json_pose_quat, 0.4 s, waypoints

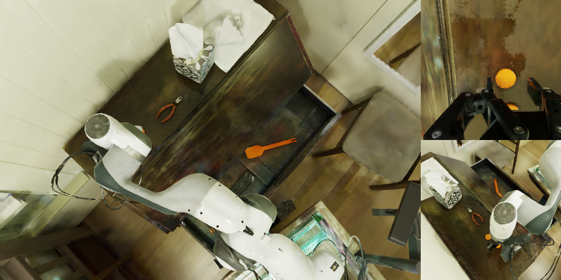R 742 213 420, 3 1 -100, 98 18 3, 52. Camera 408 80 1576, 14 -10 -98, -60 -80 0
{"arm": {"position": [0.742, 0.213, 0.420], "rotation": [0.008, 0.639, 0.769, 0.012], "gripper": 0.052}}

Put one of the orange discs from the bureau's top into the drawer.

{"arm": {"position": [0.740, 0.212, 0.400], "rotation": [0.004, 0.640, 0.769, 0.008]}}
